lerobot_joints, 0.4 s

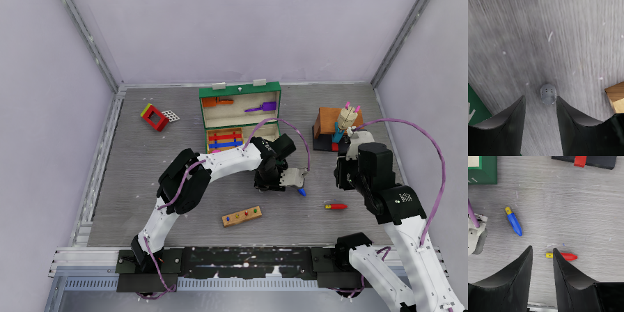R joints 13 40 50 -51 6 5, 208 -273 215, 76 7 -64, 10 -100 0, 22. L joints -56 125 99 -50 10 46, 250 -71 37, -3 -28 -96, -97 22 -3, 32. Camera -159 17 955, 50 2 -87, 0 -100 -2
{"right_j1.pos": 13.2, "right_j2.pos": 39.9, "right_j3.pos": 50.4, "right_j4.pos": -50.8, "right_j5.pos": 5.6, "right_j6.pos": 4.6, "right_grip.pos": 25, "left_j1.pos": -56.0, "left_j2.pos": 125.1, "left_j3.pos": 98.6, "left_j4.pos": -49.7, "left_j5.pos": 9.8, "left_j6.pos": 46.1, "left_grip.pos": 37}

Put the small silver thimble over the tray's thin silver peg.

{"right_j1.pos": 13.2, "right_j2.pos": 39.9, "right_j3.pos": 50.4, "right_j4.pos": -50.8, "right_j5.pos": 5.6, "right_j6.pos": 4.6, "right_grip.pos": 25, "left_j1.pos": -56.1, "left_j2.pos": 126.1, "left_j3.pos": 96.7, "left_j4.pos": -49.4, "left_j5.pos": 9.9, "left_j6.pos": 46.0, "left_grip.pos": 36}
